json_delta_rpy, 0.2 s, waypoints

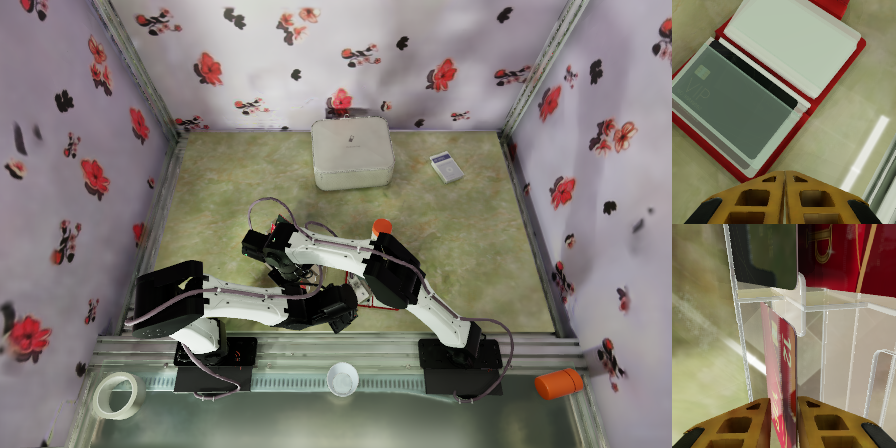R 185 113 48, 10 -3 -99, 72 -68 10, 11. L 110 -33 57, 34 -52 -78, -84 -54 -2, 0. Camera -182 1 977, 50 1 -87, 1 -100 0

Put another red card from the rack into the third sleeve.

{"right": {"grip": 0.10}, "left": {"position": {"x": 0.0, "y": -0.2, "z": 0.3}, "rotation": {"roll": -0.1, "pitch": 0.0, "yaw": 0.0}}}
